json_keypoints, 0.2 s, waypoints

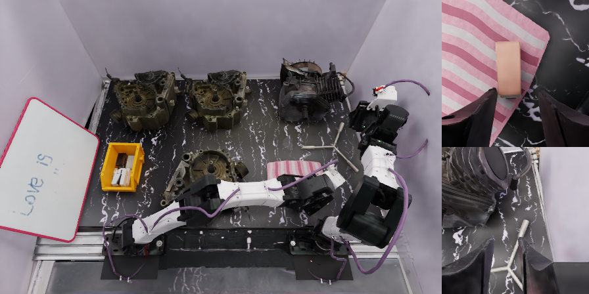R 392 -453 203, 94 -9 -32, -10 -100 -1, 29. L 140 -288 48, 34 -57 -75, -86 -51 0, 47. Camera -183 18 949, 51 0 -86, 0 -100 0
{"right": {"points": [278.3, -442.3, 240.8, 394.0, -428.4, 202.9, 389.2, -477.4, 202.3]}, "left": {"points": [99.2, -219.5, 137.0, 111.6, -305.2, 47.4, 169.0, -271.2, 47.7]}}

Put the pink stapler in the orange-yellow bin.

{"right": {"points": [278.4, -441.8, 241.7, 393.8, -429.5, 202.8, 388.7, -477.6, 202.5]}, "left": {"points": [106.3, -222.5, 130.8, 119.4, -308.2, 41.5, 176.2, -274.0, 41.6]}}
